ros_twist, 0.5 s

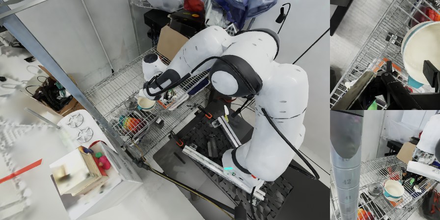R 590 81 111, 0 0 -100, 76 65 0, 50. Camera 145 370 961, 35 -29 -89, -64 -76 0

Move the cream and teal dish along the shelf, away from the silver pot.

twist: {linear: {x: 0.003, y: -0.002, z: -0.096}, angular: {x: -0.01, y: 0.00, z: 0.05}}
gripper: {position: 0.050}
